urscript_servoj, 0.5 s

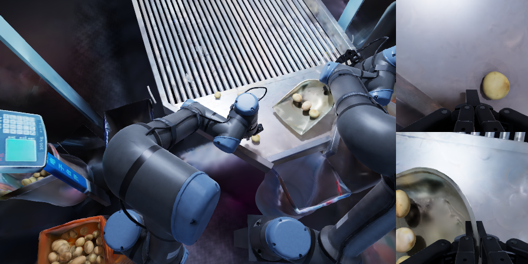R joints -109 -118 -94 -49 108 -50, 616 -519 108, 25 24 -94, 53 -84 -7, 7. L joints -120 -109 -116 -37 82 -46, 390 -173 48, 4 -19 -98, 26 -95 19, 1. Camera -17 18 1014, 40 2 -92, 4 -100 0
servoj([-1.9023, -2.0519, -1.6416, -0.8499, 1.8865, -0.8756]) # right
rq_move(235) # right
servoj([-2.0921, -1.9028, -2.0261, -0.6489, 1.4332, -0.8095]) # left
rq_move(254) # left

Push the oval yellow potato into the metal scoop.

servoj([-1.8898, -1.9794, -1.7715, -0.7612, 1.8723, -0.7477]) # right
rq_move(255) # right
servoj([-2.1036, -1.9529, -2.0076, -0.6296, 1.4504, -0.8197]) # left
rq_move(255) # left
